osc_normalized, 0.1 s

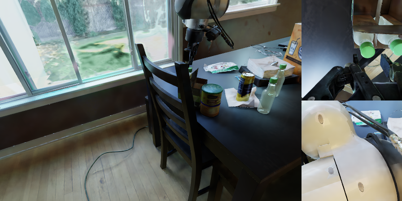R 732 -92 189, 13 9 -99, -54 84 0, 41. Camera 98 393 491, 78 -33 -54, -43 -90 -9

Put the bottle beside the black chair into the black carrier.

[-0.063, -0.104, 0.060, 0.002, -0.002, -0.037, -0.23]
